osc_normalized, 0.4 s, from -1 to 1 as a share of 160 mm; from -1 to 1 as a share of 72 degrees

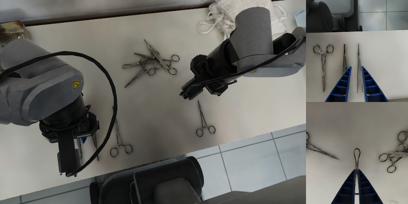R 319 -126 65, 0 4 -100, 89 46 1, 6. L 221 254 78, -41 0 -91, 2 100 -1, 21. Camera 191 172 703, 14 -22 -97, -23 -96 18

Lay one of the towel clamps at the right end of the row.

[-0.173, -0.382, 0.007, 0.007, 0.011, -0.594, 1.00, 0.209, -0.264, -0.016, -0.010, -0.038, 0.299, 0.56]
